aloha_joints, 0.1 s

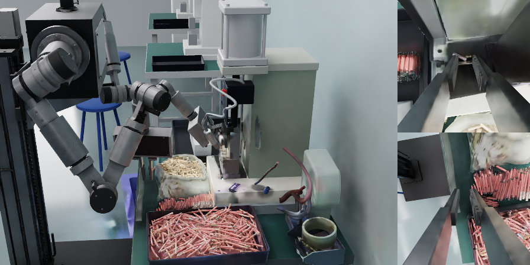R joints 123 -76 -104 -121 52 135 -33, 223 -213 127, 3 26 -97, 99 -15 -1, 15. L joints -102 -124 151 -71 38 83 -56, 485 -34 102, 64 -8 -77, -12 -99 1, 20. Camera 272 -1525 841, 7 91 -40, 100 -8 0
[-1.785, -2.156, 2.637, -1.233, 0.655, 1.446, -0.969, 0.21, 2.155, -1.333, -1.822, -2.117, 0.901, 2.359, -0.575, 0.16]

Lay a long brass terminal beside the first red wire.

[-1.786, -2.158, 2.640, -1.244, 0.654, 1.459, -0.964, 0.16, 2.155, -1.333, -1.822, -2.117, 0.901, 2.359, -0.575, 0.15]
